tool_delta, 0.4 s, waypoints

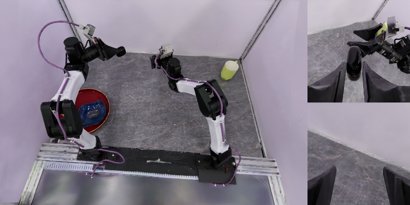R 24 734 739, -44 -6 90, 90 -2 44, 71. L -182 594 638, 75 3 66, 60 -44 -67, 22. Camera 919, 1 87 50, 100 -1 0

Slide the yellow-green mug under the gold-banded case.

R471637462476443507501 L511515496495501504478
